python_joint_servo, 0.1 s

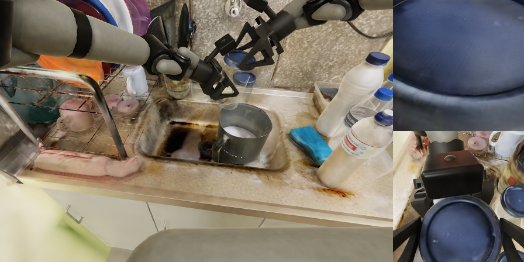R joints -100 30 -103 -57 78 -13 -72, 557 -60 235, -4 76 -65, 100 8 3, 84. L joints -89 29 -96 -78 79 -4 -33, 554 -46 150, 22 -82 -53, -97 -25 -2, 72. Torso joints 602. Base. Camera 65 60 462, 70 -2 -72, -1 -100 1
right.servo_j([-1.752, 0.521, -1.797, -0.994, 1.369, -0.219, -1.253])
right.gripper.move(0.084)
left.servo_j([-1.549, 0.515, -1.681, -1.361, 1.376, -0.076, -0.569])
left.gripper.move(0.072)
torso.move(0.602)
base.move(0.000, 0.000, 0.000)

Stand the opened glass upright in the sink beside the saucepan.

right.gripper.move(0.068)
left.servo_j([-1.663, 0.533, -1.813, -1.476, 1.549, -0.031, -0.384])
left.gripper.move(0.055)
